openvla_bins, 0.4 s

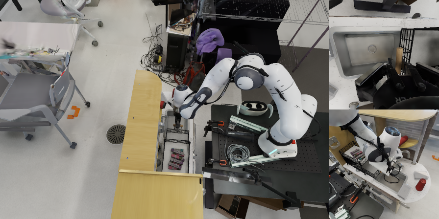R 88 110 1544, -3 70 71, -8 71 -70, 29. Camera 1469, 0 -51 -86

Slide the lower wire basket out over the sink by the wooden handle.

133 82 156 133 128 129 82
